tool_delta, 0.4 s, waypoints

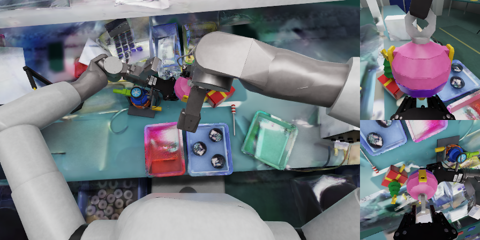R 23 527 276, -9 92 38, -95 -20 25, 31. L -12 677 287, 90 36 -25, -27 0 -96, 20. Camera 855, -3 96 27, 100 4 0

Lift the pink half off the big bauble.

R505500513500500500501 L500500500500500500480
